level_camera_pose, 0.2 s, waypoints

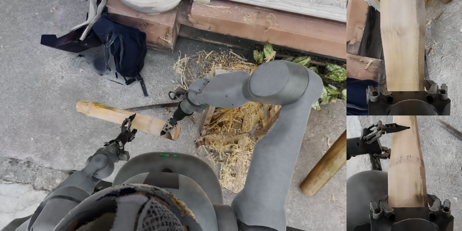R -40 966 175, -50 80 -35, 43 57 70, 77. L -187 1014 230, 34 55 76, 3 80 -60, 77. Camera 1239, 0 97 25, 100 0 0
R490741294450580465543557570077 L453754308534555576503580440077

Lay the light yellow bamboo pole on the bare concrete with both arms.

R485747294453578460542560568036 L448760306531558575507577437036
